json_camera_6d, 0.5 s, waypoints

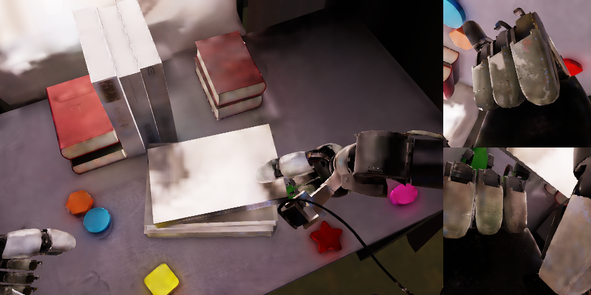R 88 53 683, -85 -21 48, -47 -13 -87, 47, tips 38 109 72, 42 37 79, 25 77 8, 41 75 -4, 54 73 -18. L -268 169 626, 62 -37 69, -57 39 72, 53, tips 35 -110 79, 35 -31 82, 24 -73 13, 39 -71 1, 54 -71 -12. Camera 738, 0 -47 -88
{"right": {"position": [0.088, 0.053, 0.683], "rotation": [-0.252, 0.968, -0.012, -0.466, -0.132, -0.875], "gripper": 0.047, "thumb": [0.038, 0.109, 0.072], "index": [0.042, 0.037, 0.079], "middle": [0.025, 0.077, 0.008], "ring": [0.041, 0.075, -0.004], "little": [0.054, 0.073, -0.018]}, "left": {"position": [-0.268, 0.169, 0.626], "rotation": [0.539, 0.842, -0.028, -0.572, 0.391, 0.721], "gripper": 0.053, "thumb": [0.035, -0.110, 0.079], "index": [0.035, -0.031, 0.082], "middle": [0.024, -0.073, 0.013], "ring": [0.039, -0.071, 0.001], "little": [0.054, -0.071, -0.012]}}

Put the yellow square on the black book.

{"right": {"position": [0.121, 0.060, 0.698], "rotation": [-0.249, 0.968, -0.016, -0.478, -0.137, -0.868], "gripper": 0.054, "thumb": [0.038, 0.108, 0.072], "index": [0.042, 0.037, 0.079], "middle": [0.025, 0.077, 0.008], "ring": [0.041, 0.075, -0.004], "little": [0.054, 0.073, -0.018]}, "left": {"position": [-0.268, 0.169, 0.626], "rotation": [0.541, 0.840, -0.026, -0.571, 0.390, 0.722], "gripper": 0.058, "thumb": [0.036, -0.109, 0.079], "index": [0.035, -0.033, 0.082], "middle": [0.024, -0.073, 0.013], "ring": [0.039, -0.071, 0.001], "little": [0.054, -0.071, -0.012]}}
